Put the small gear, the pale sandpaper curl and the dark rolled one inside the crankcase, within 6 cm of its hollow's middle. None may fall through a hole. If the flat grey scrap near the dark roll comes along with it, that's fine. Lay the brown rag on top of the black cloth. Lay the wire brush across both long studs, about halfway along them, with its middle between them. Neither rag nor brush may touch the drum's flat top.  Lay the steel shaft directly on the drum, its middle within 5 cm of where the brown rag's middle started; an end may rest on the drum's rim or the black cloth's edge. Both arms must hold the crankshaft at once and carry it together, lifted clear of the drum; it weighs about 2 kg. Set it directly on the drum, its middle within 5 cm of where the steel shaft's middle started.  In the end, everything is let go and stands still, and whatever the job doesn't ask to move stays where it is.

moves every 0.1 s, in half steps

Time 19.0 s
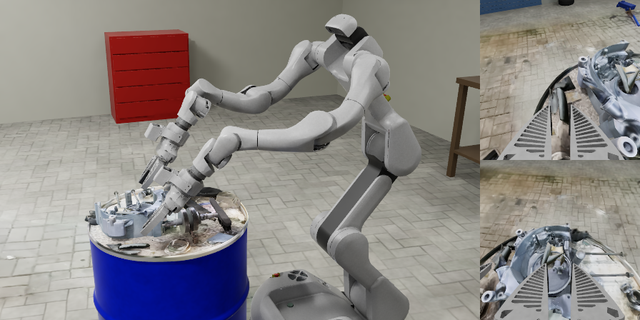C520 R418680683445581481467500594043e527620745 L427698631433574493497507600033e563606629

R504504499
R504504499
R504504499
R504504501
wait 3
R514502503501492503500 L496520505504498499500
R528500506504484506500 L491542507508498501500
R545502512507474511500 L488556511509498499500
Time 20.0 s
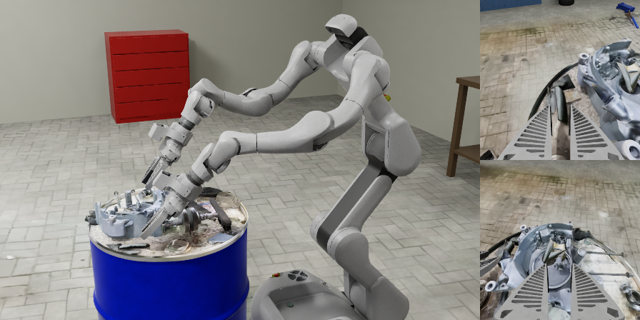C520 R422680683444580478460498592043e528624748 L426703631433574495496504600033e561606631

R554504515508468513500 L486560510509496499500
R560506521510464514500 L484544509506498500500
R560506521511464512500 L485532507
R556504528510466514500 L490512503500500500495
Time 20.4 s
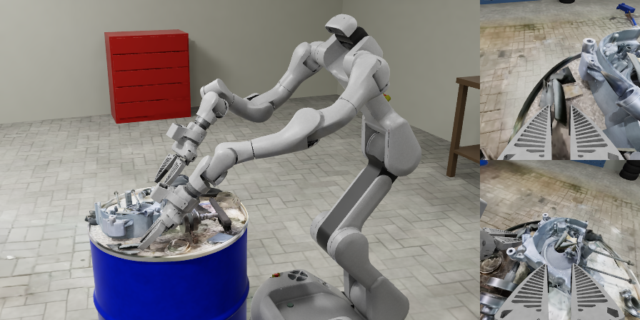C520 R435680684444576467439489578043e530635763 L424712632434575497495500600032e555606638

R551502531511468517500 L494500504500500500495
R554504528512466515495 L499498502500500500495
R557504524510466514495e480496616 L500502500500500500495
R555504526510466514500e478484622 L500502500500500500495
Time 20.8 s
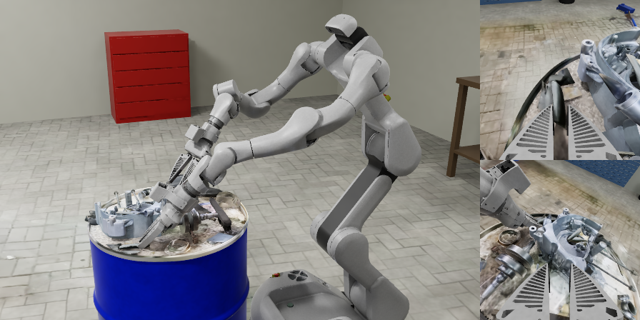C520 R448681688447574459423478560038e528638784 L423712633433575497495500600024e554606639

R546498527509468516500 L503502499500500500495
R543498524509468518500 L500500500500500500495
R550504520509466518500e486454605 L503502499500500500495
R550506520507466515500e487446602 L502502501500500500495
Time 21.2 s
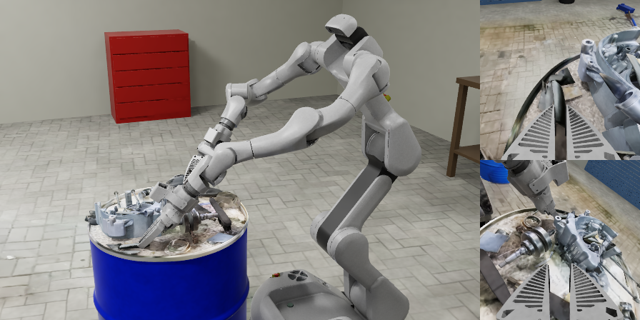C520 R460684691451572451413467538038e526632804 L423712633433574497496501600018e554606639

R539498520507466517500 L500500500500500500495
R545504518507466517500 L500500500500498500495
R553510517507466515500 L500500500502498501509
R556512516507466515500
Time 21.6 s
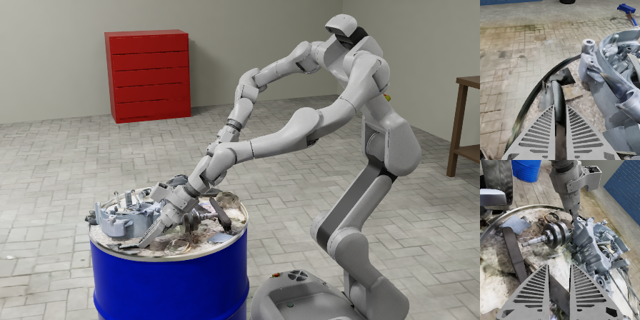C520 R471687694456570444411456514038e527624820 L423712632433574496495501600017e555606639

R557514514507464515500
R557514514507464515500 L499486502
R553512512508466513500 L499474502
R533506508504480508500 L501480498
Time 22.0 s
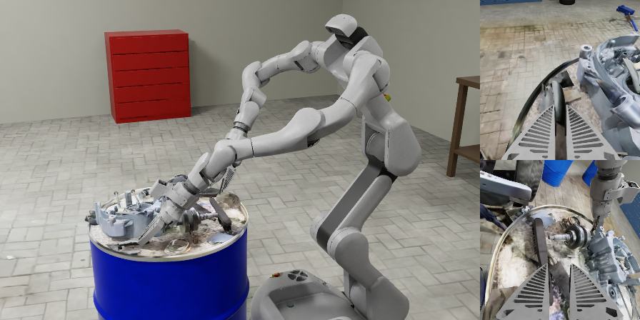C520 R481691697464570439415448492038e530619829 L423709633433574497495500600017e556606637

R528504504502482507500 L501476496
R535508504504480508500 L503470499
R536508506504480508500 L501466498
R527504503502484505500 L501474496
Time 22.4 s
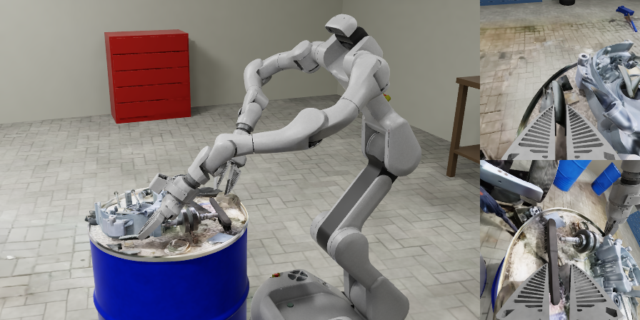C520 R487693698468570436419445480038e532616832 L423704633433574497495500600017e558605634

R516508497501490503500 L499482496
R506510489501494503500 L499484497
R504512489 L498484499
R504510489e505514493 L498486499
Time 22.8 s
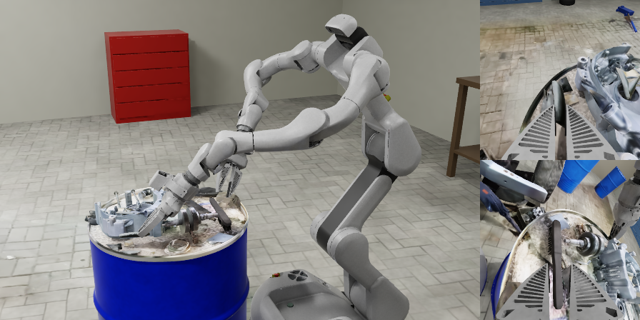C520 R488695697469570435421444477038e533617832 L424701633433574497495500600017e558605633

R503510492499496502500e506512496 L499490497
R506514496 L497490497
R508512494502496501500 L497488497
R507510492 L498488499
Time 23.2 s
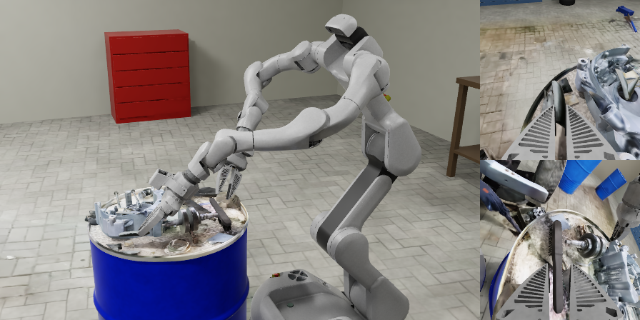C520 R488696696469570435421443476038e533619831 L423700633433574497495500600017e559604633

R503508497 L498490499
L498494499
L499496497
L499496497
L498496499
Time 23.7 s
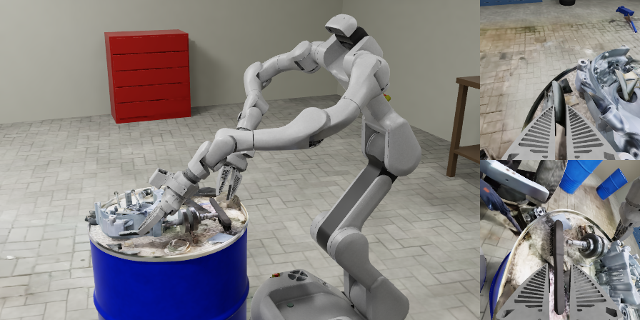C520 R488697696470570435422443475038e533619831 L423700633433574497495500600017e559604632

hold
hold
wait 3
R499504496 L502476505498502499500
R497508490 L504454512499504497500
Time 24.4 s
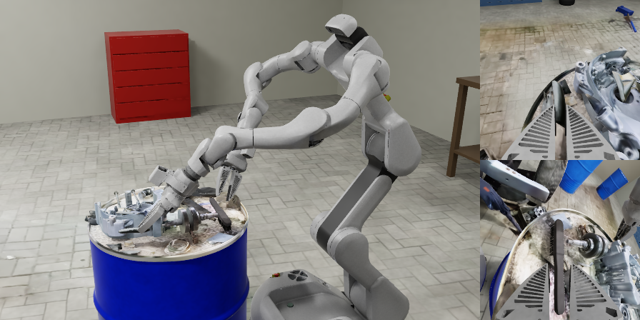C520 R488698695470570436422443475038e533619830 L424696634434575497496500600017e559603632

R496510486 L505438515497504497500
R496512486 L506432519497504497500
R496512486498498499500 L504430525497506497500
R497514484 L497450539495506496500
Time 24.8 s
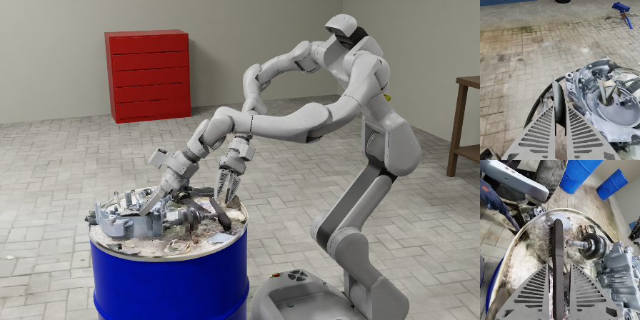C520 R487700693470570435422443475038e532621828 L425684638436576497499502600017e559599630

R496516482 L488466557495506496500
R498518480 L485474573498508495500
R500516483 L483486572498508495500
R499516485501498498500 L480496574496506494500
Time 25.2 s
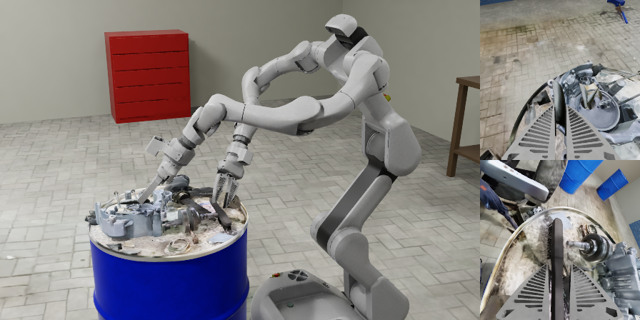C520 R485703690470570435422443475038e531623825 L422680652438578499503504600017e553596636

R499516485 L480500576495506496500
R500508489 L486500546496504499500
R500504489 L487512542497504497500
R500506489 L483524547495504496500
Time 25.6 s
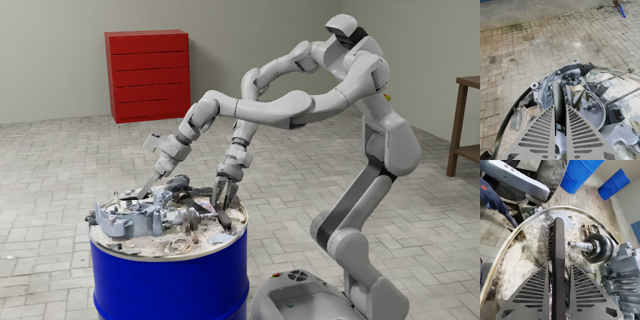C520 R485705688471570435422443474038e530625823 L419682662440580499507506600017e548593644

R500508489 L477518560497506497500
R500508489 L480538538
R499508491 L482556515
R501506492 L490552503
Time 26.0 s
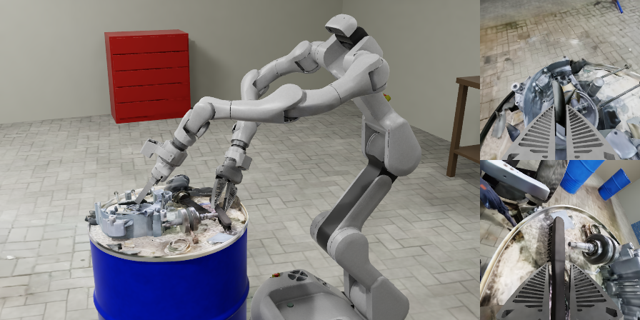C520 R484707687471570435422443474038e530626822 L416690669441581500509507599017e543590655

R501506492 L493538502
R499506491 L494534498
R500504494500498500495 L497522497497500501517
R501502496500498500495 L499508497497500501517
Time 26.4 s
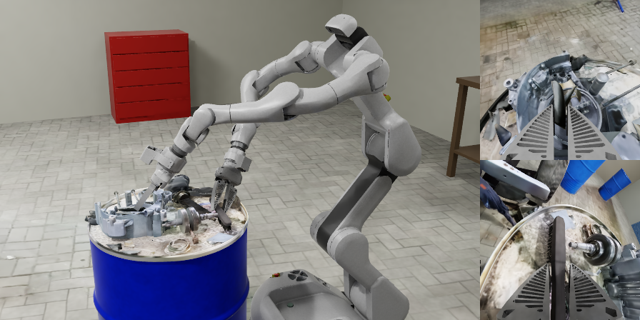C520 R484708686471570435422443473034e530626821 L415695670441581499509507599027e541590661

R501500496499500502495 L501504498498500499511
R501498496499500502495 L501504496
R503500499500500500495 L498500495e501504496
R504500499501500498495 L498500495e503510491
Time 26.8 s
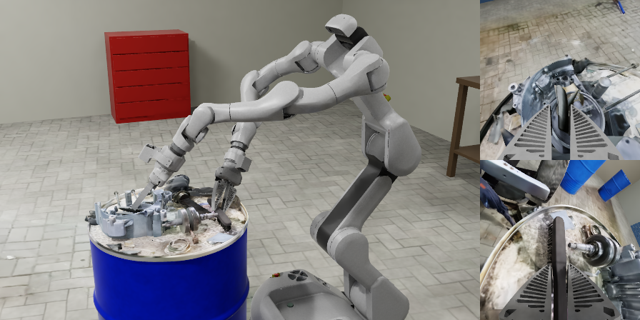C520 R484707686471570435422443473027e529626821 L414694668440580498508508599033e541590661

R502500501500500500495 L512518508
R502500501498500499495 L505506504
R500500500498500499495
R501500498500500500495
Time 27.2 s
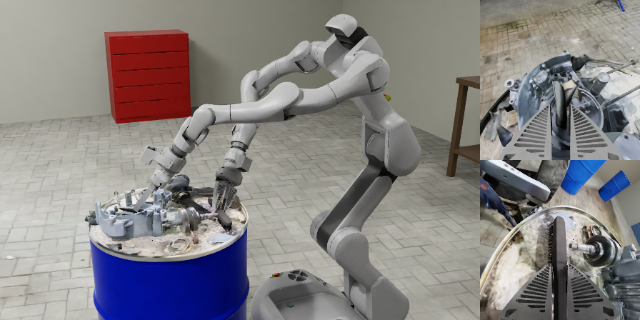C520 R484707686471570435422443473025e530626821 L415695669441581499509508599033e542591660

R502486501500502500509 L508482501
R508472503 L515464501
R509452505 L521440495e525512428
R508442507 L526424492e526502433
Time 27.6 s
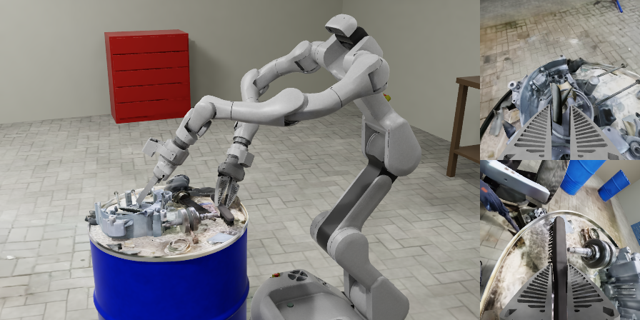C520 R486703686471570435422443474026e529625822 L418689671442581500509507599033e544594653

R506448506 L521424484
R505458504 L515436488
R501476503e505500504 L510470495
R497490501e506504502 L501490496
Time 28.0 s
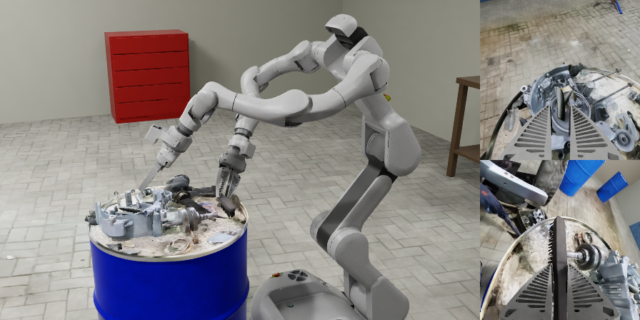C520 R487695686471570435422443474026e529623823 L421677669441581499509508599033e547594646

R501504503
hold
hold
hold
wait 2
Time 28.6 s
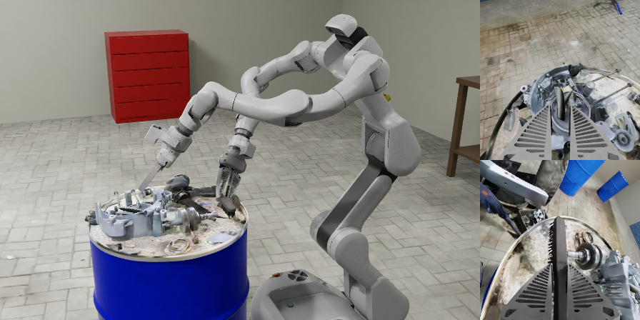C520 R488695687471570435422443474026e529623823 L421677669441581499509507599033e547594646

hold
hold
hold
R488490504498506495500
R476478508495512490500
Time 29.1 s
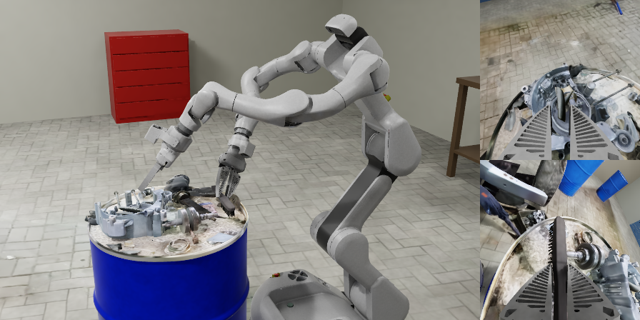C520 R487694687471570435421444475026e529623823 L421676669441581499509508599033e547594646

R456464516491522484500
R444456521490528481500
R439456523488530479500
R441456522488530479500
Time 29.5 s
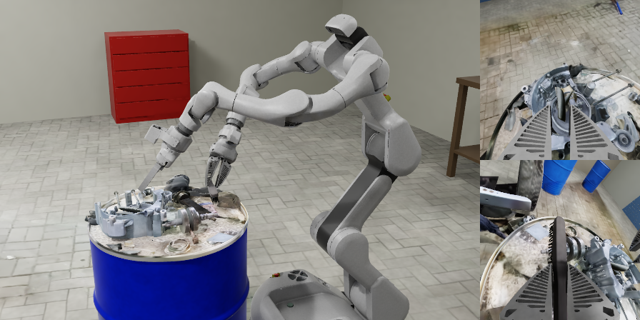C520 R476684690469569434411455496026e528621824 L421676669441581499509508599033e547594646

R441462524488530479500
R441466524488530479500
R438476527488530479500
R436484526488530479500
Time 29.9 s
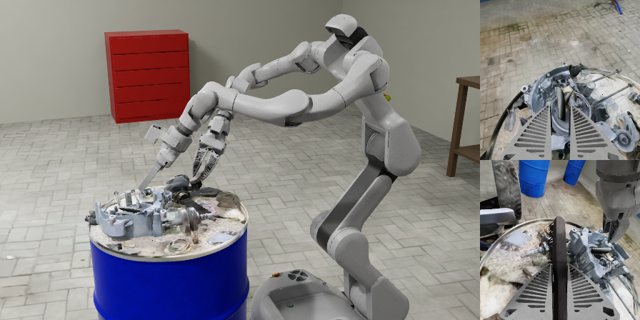C520 R465677694465568435406470519026e527621823 L421676669441581499509508599033e547594646

R436494526489530477500e502518484
R434500525489530477500e503522480
R440516526489528477500
R438518527487530476500
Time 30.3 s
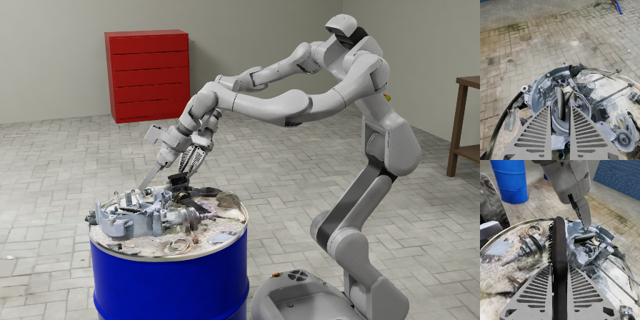C520 R452677699463568437409487540026e527624820 L421677669441581499509508599033e547594646

R431514527486530478500
R432514525486530478500
R430510524486530478500
R430510524486530478500
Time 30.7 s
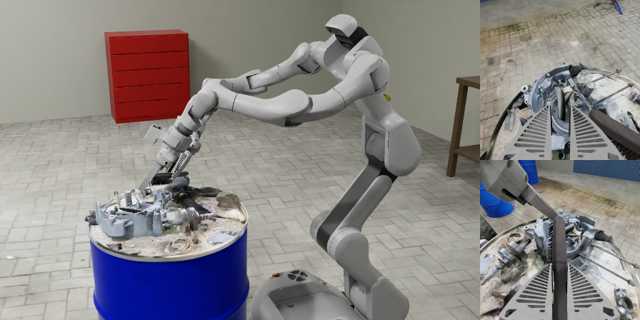C520 R438681705461569439419505558026e526627815 L421677669441581499509508599033e547594646

R432510525486530478500
R430506524486530478500
R428506523486530478500e484510450
R428506523486530478500e481506445
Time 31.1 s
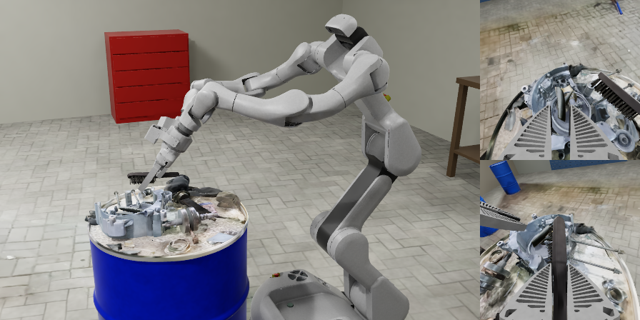C520 R426682710459570441432520571026e524628809 L421677669441581499509508599033e547594646

R436510520486528478500
R433508521486528478500
R427502521486530478500
R427500521486530478500
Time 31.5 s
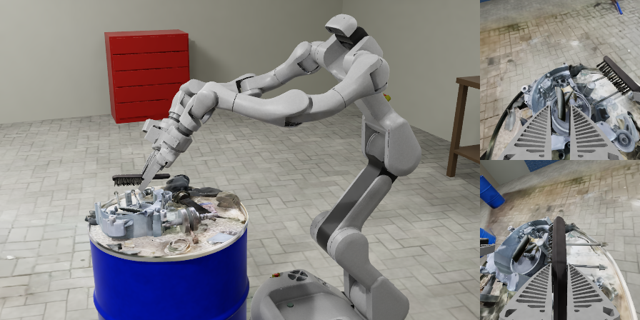C520 R412687716458572444455537581026e518626797 L421677669441581499509508599033e547594646

R430510511487526483500
R433524504488524485500
R455516497493516491500
R467522484496506499500
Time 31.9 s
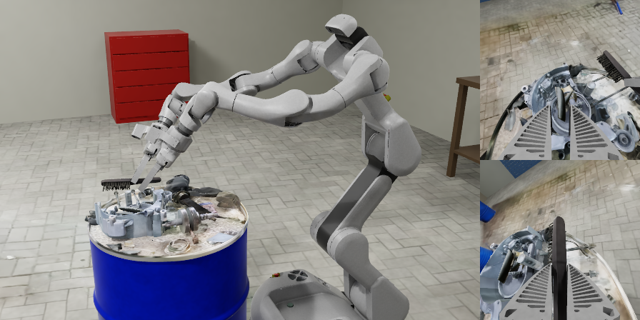C520 R402693718458573446470545584026e513621786 L421677669441581499509508599033e547594646

R470542477
R476534483
R479516486
R486518491
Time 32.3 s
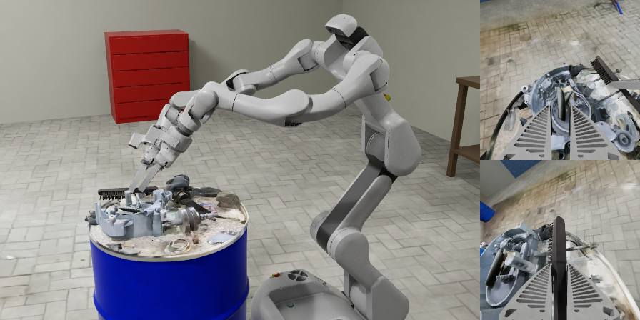C520 R400701715458573445470546584026e512618779 L421677669441581499509508599033e547594646

R489510494499502502514
R492498497500502500513
R492494499499500502508
R494494500
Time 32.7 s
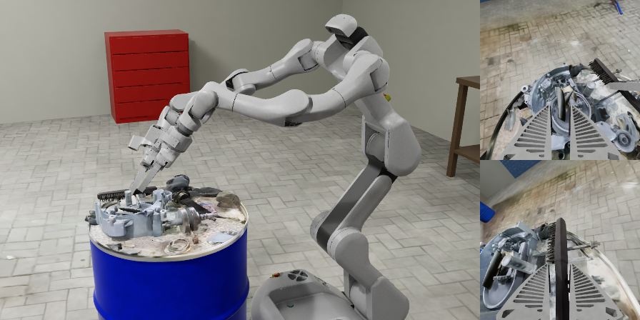C520 R399702714458573445470546584037e511618776 L421677669441581499509508599033e547594646

R493494502
R493496502
R503486510
R511474517
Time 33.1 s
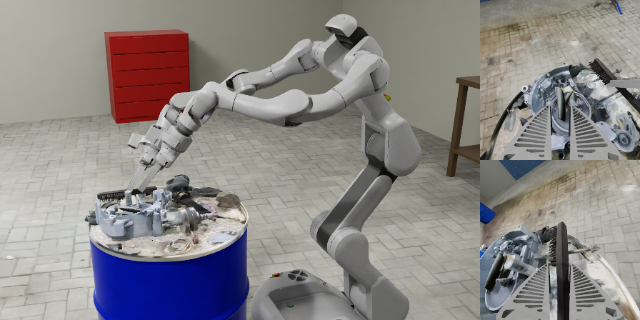C520 R399699715457572445470546584037e512619779 L421677669441581499509508599033e547594646

R524466528
R530462534
R532450530
R532442528
